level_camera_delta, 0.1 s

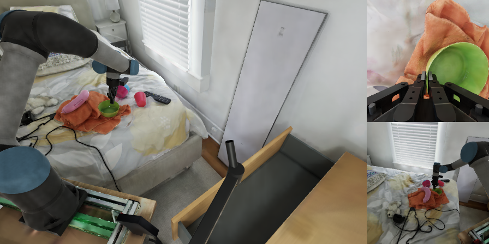R -441 705 985, -21 96 -20, -4 -21 -98, 3. Camera 752, 0 67 74, 100 0 0

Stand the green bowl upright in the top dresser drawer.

R501490500500500500497
